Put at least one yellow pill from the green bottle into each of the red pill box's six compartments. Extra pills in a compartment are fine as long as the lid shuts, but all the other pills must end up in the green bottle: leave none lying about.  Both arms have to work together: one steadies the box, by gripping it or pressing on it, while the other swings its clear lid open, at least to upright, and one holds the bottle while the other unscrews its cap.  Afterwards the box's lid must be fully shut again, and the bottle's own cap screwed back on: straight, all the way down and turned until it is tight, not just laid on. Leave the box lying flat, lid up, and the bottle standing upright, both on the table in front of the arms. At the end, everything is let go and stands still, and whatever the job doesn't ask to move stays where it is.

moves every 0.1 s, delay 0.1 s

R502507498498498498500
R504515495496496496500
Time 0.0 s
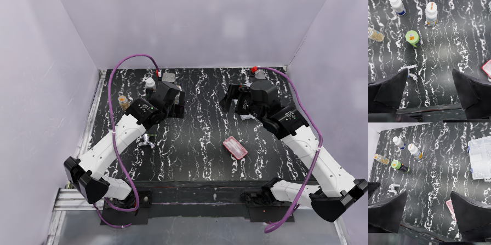C559 R541658374469550581593533515086 L479671376507565575599502489087

R509533489490491490500
R515548484486487486500
R521564478481481481500
R523577473477477477500
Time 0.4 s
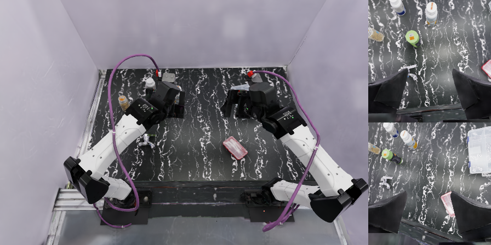C559 R544668372469560574595526518086 L479671376507565575599502489087

R523583469474473475500
R523585468473471474500
R524584467473471475500
R526582467473471476500
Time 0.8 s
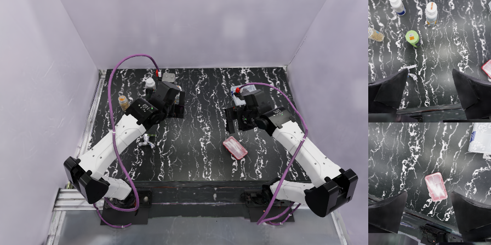C559 R550690366473581553594512531086 L479671376507565575599502489087

R524571471477474479500
R522561476480477481500
R517541483486482487500
R513526489491487491500
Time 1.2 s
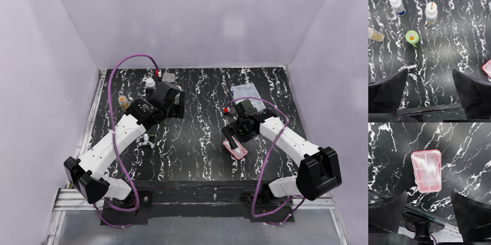C559 R557715357484596522586502552086 L479671376507565575599502489087

R508512495496491495500
R505505498498495497500
R503502499499497498500
R503502499
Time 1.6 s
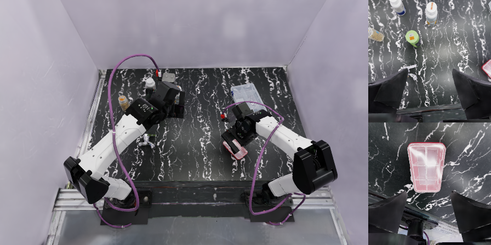C559 R560721354488598514580501560086 L479671376507565575599502489087

R503501499
R502501499
R502501499
R502501498
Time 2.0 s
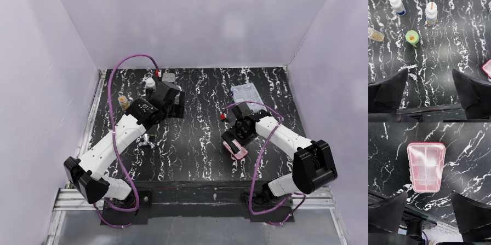C559 R560721354489598513579501561086 L479671376507565575599502489087

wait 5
R499504498
R498507498500501500500
R496514499500502500500
R494519501
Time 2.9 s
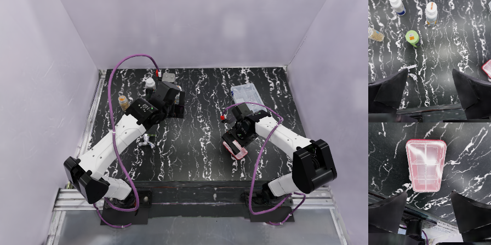C559 R560722353490599512579501561086 L479671376507565575599502489087

R492522506502503501500
R490523507503503501500
R489519509503503502500
R489514510504502502500
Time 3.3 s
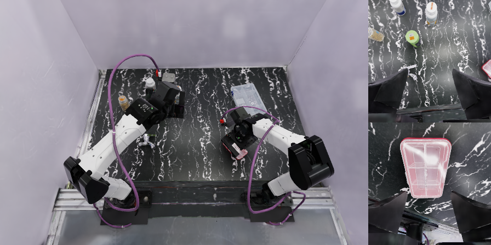C559 R561729352492599510580501560086 L479671376507565575599502489087

R490508510504502502494
R491505508504502502494
R492503506503501502493
R493502504502501502500
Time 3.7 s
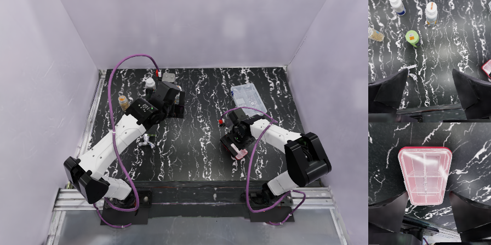C559 R560731353491599511580500560081 L479671376507565575599502489087

R494501504
R494501503
R494501503502501502494
R495501503502501501494
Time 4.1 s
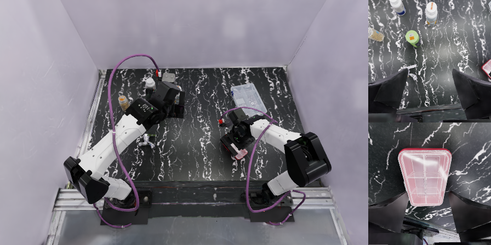C559 R560732354491599512580500560078 L479671376507565575599502489087

R496501502501501501487
R498501502501501501487
R499500501500501500487
R500500501500500500487
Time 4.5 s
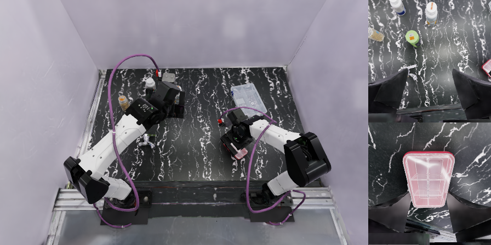C559 R559732354490599513581500559069 L479671376507565575599502489087

R500500501500500500494
R500500501500500500494
R500500501500500500494
R500500501500500500504
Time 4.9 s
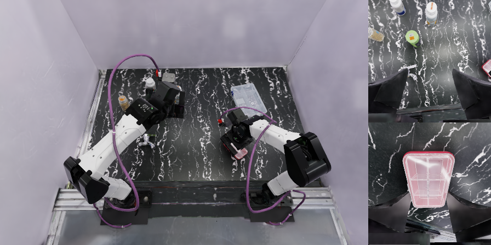C559 R559732354490599513581500559068 L479671376507565575599502489087

R500498501
R499496501
R496492504500495500500
R493489506500490500500
R485487512500479500500
R479485517500469500500
R472486521500459501500
R469489522500453501500
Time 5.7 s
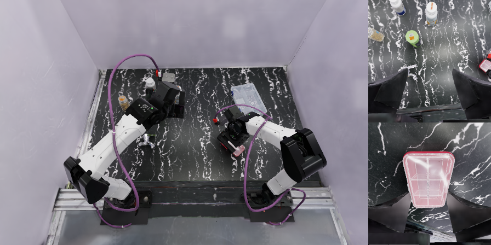C559 R555730359489599512571499571068 L479671376507565575599502489087

R468491522499449501500
R467492522499447501500
R466492522498446501500
R466492522498446501500
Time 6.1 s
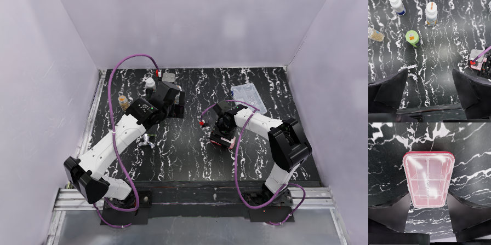C559 R545730367486599506534499594068 L479671376507565575599502489087

R466492520498446501500
R466492518498446501500
R471494514497452501500
R475496510497457501500
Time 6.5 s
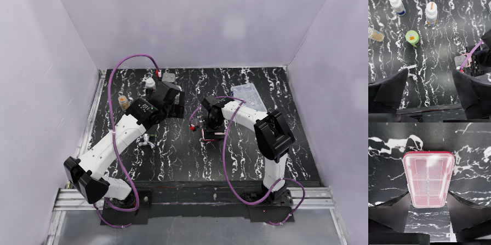C559 R534731376484599500487498599068 L479671376507565575599502489087

R484500503497468500500
R490501499497477500500
R494500495497485501500
R496501494496490501500
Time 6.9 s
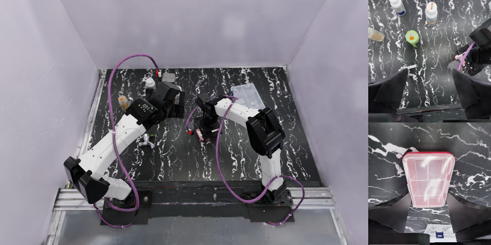C559 R529732380485599496460498592068 L479671376507565575599502489087

R497501493496493500500
R497501493496494500500
R498501492496495500500
R498501492496495500500
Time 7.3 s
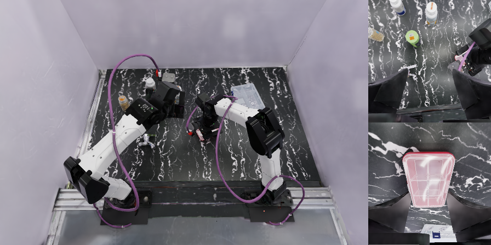C559 R528732380485599496457497590068 L479671376507565575599502489087

R498502492496496500518
R498502492496496500518
R498501492496496500515
R499496495497498501500
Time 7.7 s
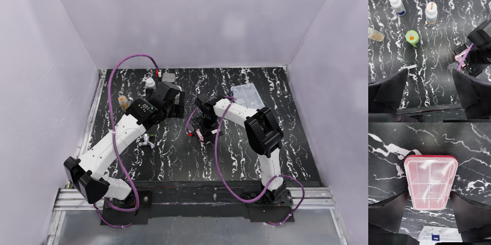C559 R528734379486599494455499589084 L479671376507565575599502489087

R500495497
R500495499
R500496501
R500496503
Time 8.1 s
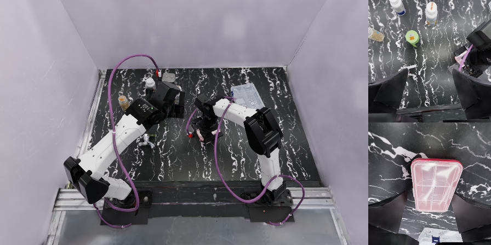C559 R528733378486599490453502588085 L479671376507565575599502489087

R501496503
R501491504
R502486503
R502478503
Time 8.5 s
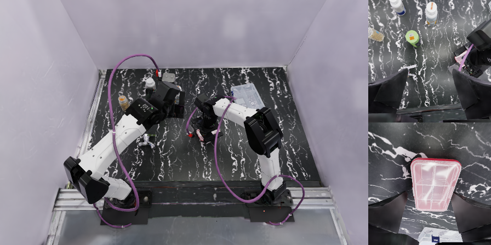C559 R528733378486598490453502588085 L479671376507565575599502489087

R503472502
R504469501501502502500
R505468499502505503500
R506470497502512508494 L501501500
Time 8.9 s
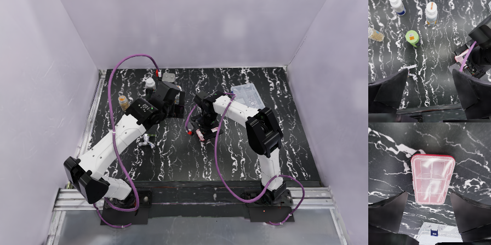C559 R527728378486598490453502588085 L479671376507565575599502489087

R507472496502520512494 L501502500500502500500
R508475493502530518487 L506511500502508498500
R508481490501537521487 L511520499503515497500
R503485492502542525487 L521532499505526494500
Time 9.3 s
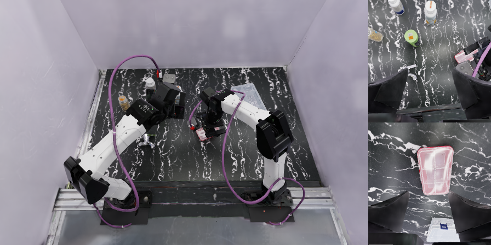C559 R530721375475597493468499595074 L479674376509567574599502486087

R498486496503544527487 L529533502509534490500
R495489499504546529487 L537535505512541487500
R494491502505546529487 L544535506515546485500
R494494504505547530487 L550532507517550483500
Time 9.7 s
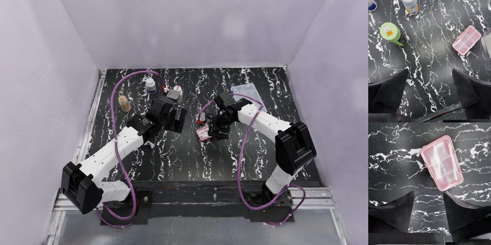C559 R533719369457590506507496600056 L483692372531567567591498460087

R494495506506547531487 L551530507518552482500
R494497508506548531487 L552529507519553481500
R494498510507548532487 L552532505519554481500
R495499514508548531487 L550532501519553482500
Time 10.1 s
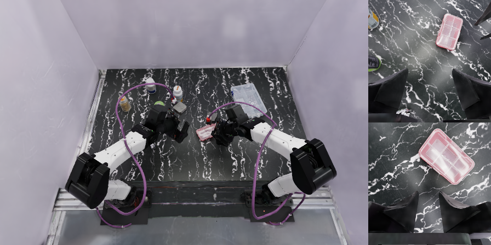C559 R535721364446581524542501591040 L491707372561560552570491429087

R497500515509548530487 L547529499519553481500
R497497517509542527487 L540519498519546482500
R495493518510536524487 L533512498517540483500
R494487520511527519487 L525495502516529485500
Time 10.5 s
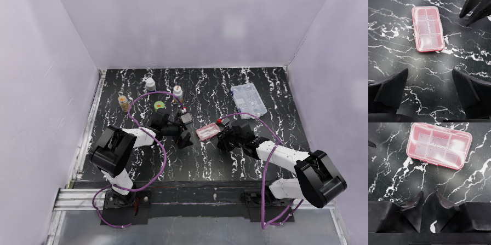C559 R537728361446569549576514563020 L503727371586548518527487405087

R495485520511520515490 L520485505515520487500
R496483518510514511492 L512483504511513490500
R498485515509510509494 L507487502507508493500
R498487512508507507495 L505491503505506495500
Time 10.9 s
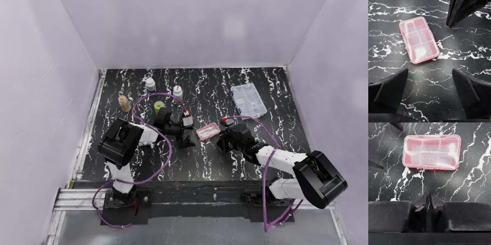C559 R536728363448562559583520551003 L508727371592539507509495401087

R499489509507506505500 L504493503504504496500
R499490508506505504500 L503493503503504496500
R499491507506504504500 L503493503503503496500
R498491507505502504504 L502494503502503497500
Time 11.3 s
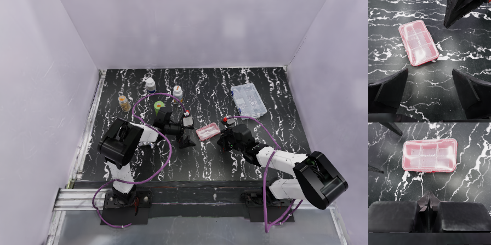C559 R536727364449560562585521549000 L508726371592538505507497400087

R498493506504501503500 L502496502502502498500
R498495504503500502500 L501498501
R499497503
hold
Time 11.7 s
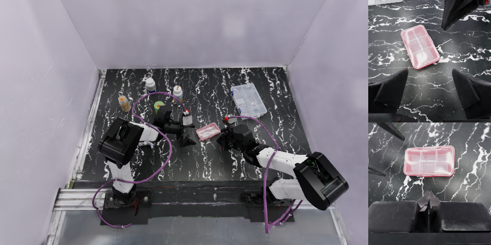C559 R535725366449555566585522548000 L509725372594535504504499400087

hold
R501502499
R501502499
R501502499
R501502499
R501502499
R501502499
R501502499
R501502499
R500503500499500499506 L502504501
R498505501 L505507503
R496508504499501499500 L511512508499501500500
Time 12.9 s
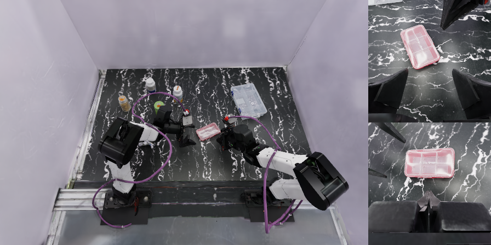C559 R535724366448554566585522548000 L509725372594535503504499400087

R494512507499502499500 L518514513
R491512511500503500500 L524511514
R488508513502503501500 L526508511
R487502514503503502500 L526502506
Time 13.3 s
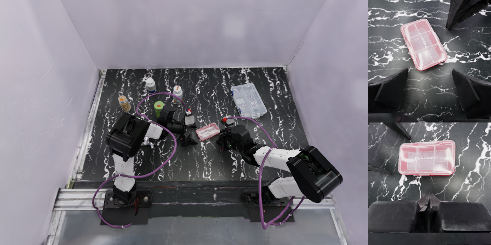C559 R535730366451559564586521547000 L512731375594535502503497400087

R488496515504503503500 L523503504
R490495513503503503500 L516502502
R492494510502502503500 L511503501
R493495508502502502500 L506503500
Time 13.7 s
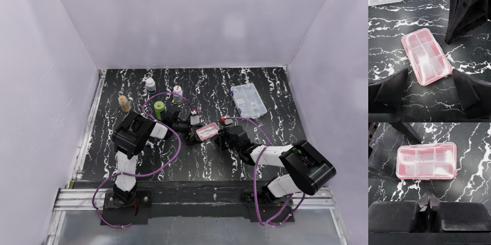C559 R534731368451557566586521546000 L518731376594534502502500400087

R493495507 L505503500
R493495507 L504503500
R493495508 L504503499
R492495510 L504503499499499502495
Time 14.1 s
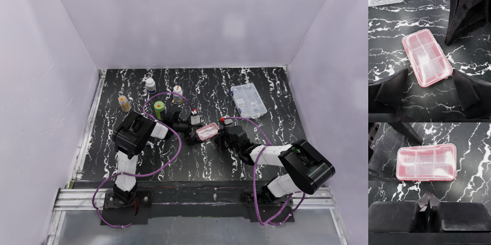C559 R533731369452557567587521545000 L519731376594533502503500400087

R493496511 L503503499499499502495
R493496511 L502502499499500502492
R493497511 L500503500499500501492
R494496510 L499502499499500501492
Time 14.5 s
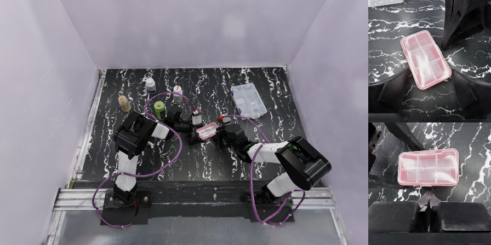C559 R531731371452556567587521545000 L520731377594534503503500400080

R495496509 L498503498499500501492
R497493506 L498503498499500501492
R498491505 L498503498499500501495
R499487505 L498502498499500501495
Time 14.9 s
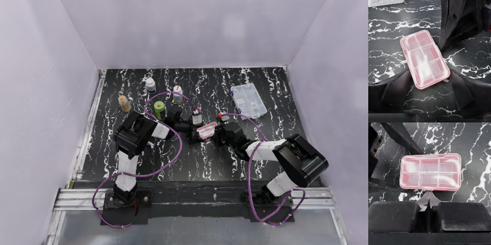C559 R530731373452556567587521545000 L520731377594534503503500400076

R498483506 L498502498499500501506
R498476510 L498502498
R497470513 L498502498
R496464520503500502500 L498502498
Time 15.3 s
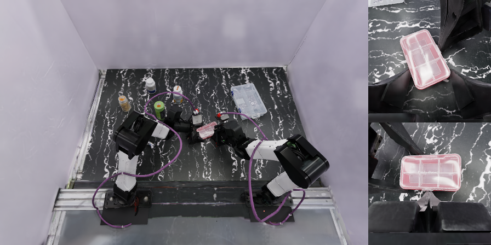C559 R530730373453559566587521544000 L520731377594534503503500400076

R495460525504499503500 L498502498
R495460532504500503500 L499502497
R494458538506500504500 L500502495
R492462543508500504500 L501502493499503500500
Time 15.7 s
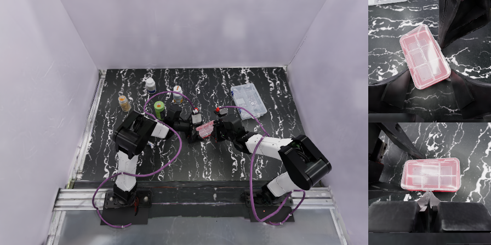C559 R529725376453562563587522544000 L519731379594535506506500400076

R492468545509500503500 L502502490499504500500
R495478538508500502500 L502502489499504500500
R497490527505499500500 L502503489498504500500
R498494521504499500500 L502502490499504500500
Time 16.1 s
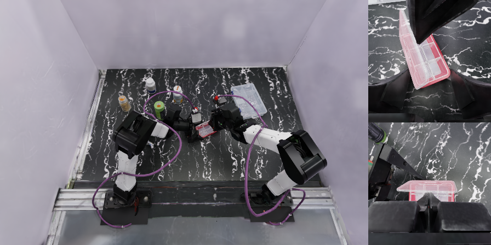C559 R526718387452558566587523543000 L519731379593535506507500400077

R498494520503499500500 L502502490499504500500
R498493517504499501500 L501501492
R500492513504498501500 L501501494
R501492510504498500500 L500501495
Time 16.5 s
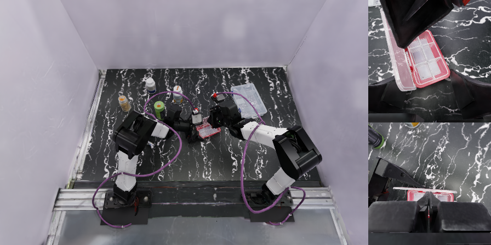C559 R525718390453558566588523543000 L519731378594535504505500400076

R502491506503498500500 L500500496
R503490503503498500500 L499499497
R504490502503499500500 L499499498
R505489501503499500500 L499499498
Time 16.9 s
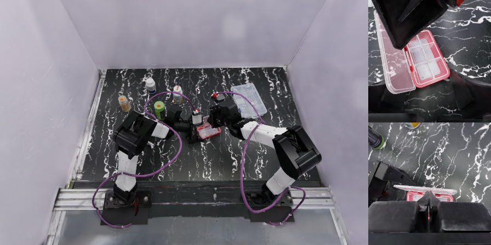C559 R525718391452558566587522543000 L520731377594535503503500400076

R506488499503499500500 L500499498
R506489499503499500500 L499499499
R506489500503499500500 L500498499
R505490500503499500500 L500499499
